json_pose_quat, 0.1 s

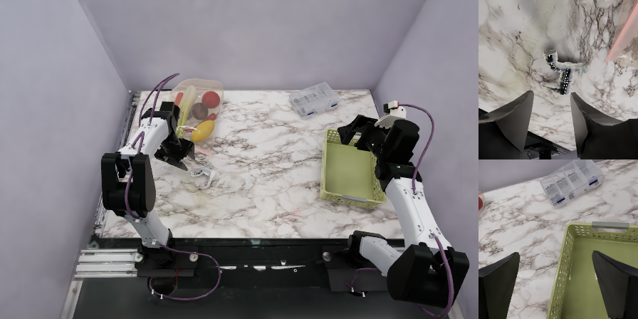R 346 -305 238, 95 13 -29, 3 -95 -31, 89. L 313 256 104, 10 -1 -100, 90 -42 9, 47. Camera -172 63 918, 52 0 -86, 0 -100 -1
{"right": {"position": [0.346, -0.305, 0.238], "rotation": [0.136, -0.801, 0.077, -0.579], "gripper": 0.089}, "left": {"position": [0.313, 0.256, 0.104], "rotation": [0.032, 0.841, 0.539, 0.037], "gripper": 0.047}}

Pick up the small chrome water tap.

{"right": {"position": [0.347, -0.305, 0.238]}, "left": {"position": [0.310, 0.253, 0.106], "rotation": [0.034, 0.827, 0.562, -0.007], "gripper": 0.046}}
